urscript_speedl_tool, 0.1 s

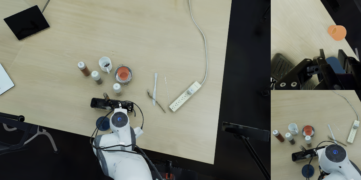R -95 1160 63, -8 99 -9, -76 -12 -63, 32. Camera 1284, 0 97 26, 100 0 0

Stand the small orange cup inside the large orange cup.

speedl(in_tool([0.019, 0.016, 0.015, 0.03, -0.04, 0.03]), a=5)
rq_move(163)
